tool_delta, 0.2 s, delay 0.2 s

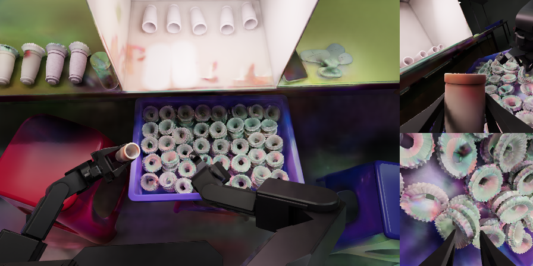R 89 925 262, 31 91 27, 73 -41 54, 30. L -196 810 308, 86 -12 49, 49 42 -76, 47. Camera 750, 3 91 42, 100 -3 0

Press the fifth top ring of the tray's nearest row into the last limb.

R497498508501498499501 L500500500500500500455
